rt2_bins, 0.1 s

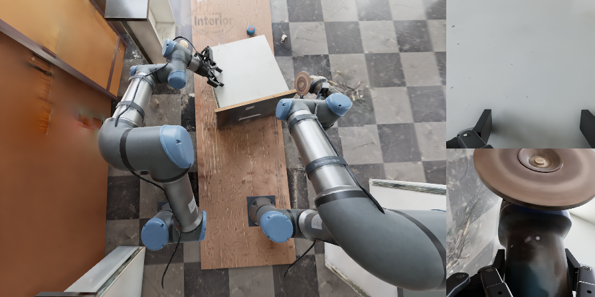R 614 -547 320, 81 -48 -33, 47 20 86, 58. L 751 -62 221, -5 -77 -64, -99 -5 13, 87. Camera 267 -24 975, 11 -3 -99, -5 -100 2

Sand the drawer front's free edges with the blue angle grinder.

0 128 128 128 128 128 128 208 128 128 128 128 128 128 1
